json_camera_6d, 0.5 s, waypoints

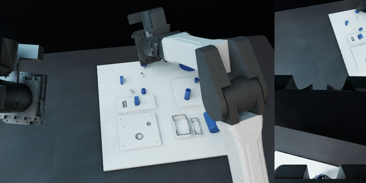R 22 -102 951, -28 -13 95, 93 -29 23, 12. L -223 60 652, 8 5 100, 99 7 -9, 30. Camera 708, -2 -65 -76
{"right": {"position": [0.022, -0.102, 0.951], "rotation": [-0.245, -0.948, -0.201, 0.929, -0.289, 0.230], "gripper": 0.012}, "left": {"position": [-0.223, 0.060, 0.652], "rotation": [0.078, -0.996, 0.044, 0.994, 0.074, -0.086], "gripper": 0.030}}

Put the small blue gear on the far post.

{"right": {"position": [0.021, -0.094, 0.961], "rotation": [-0.253, -0.948, -0.193, 0.928, -0.294, 0.230], "gripper": 0.000}, "left": {"position": [-0.223, 0.060, 0.652], "rotation": [0.079, -0.996, 0.045, 0.993, 0.075, -0.086], "gripper": 0.030}}
